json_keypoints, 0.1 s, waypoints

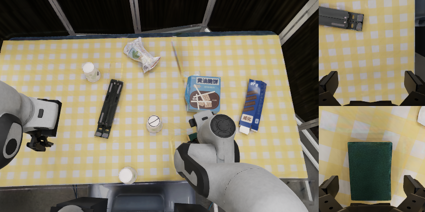R 349 -256 66, 0 0 -100, 39 -92 0, 85. L 325 250 302, -2 -2 -100, -100 -2 2, 85. Camera 209 -91 1012, 29 2 -96, 6 -100 0
{"right": {"points": [348.9, -256.3, 185.5, 328.5, -207.8, 65.6, 369.1, -304.7, 65.5]}, "left": {"points": [328.1, 252.4, 421.6, 272.8, 249.6, 302.9, 377.7, 251.3, 300.4]}}

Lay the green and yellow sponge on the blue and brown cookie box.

{"right": {"points": [348.6, -255.9, 184.8, 328.6, -207.3, 64.8, 368.9, -304.2, 64.7]}}
